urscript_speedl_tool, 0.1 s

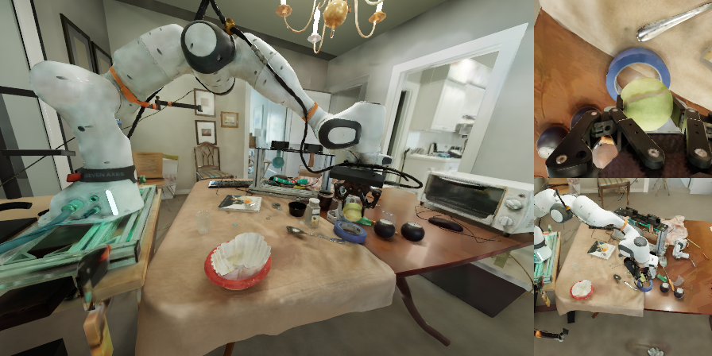R 316 231 541, 12 98 14, -76 0 65, 59. Camera 323, 2 24 97, 100 -6 0

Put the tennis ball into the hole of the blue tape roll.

speedl(in_tool([0.000, 0.000, 0.000, 0.00, 0.00, 0.00]), a=5)
rq_move(200)
